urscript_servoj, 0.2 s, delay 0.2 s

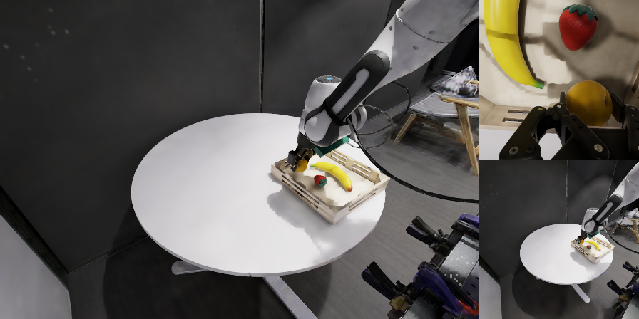R joints -5 48 1 -105 -3 163 0, 670 -49 51, 18 -2 -98, 1 100 -1, 57. Camera 209 537 588, 68 -46 -57, -58 -81 -4
servoj([-0.0898, 0.8314, 0.0119, -1.8411, -0.0584, 2.8502, -0.0041])
rq_move(82)

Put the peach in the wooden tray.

servoj([-0.1262, 0.8751, 0.0455, -1.8038, -0.0558, 2.8662, -0.0497])
rq_move(202)
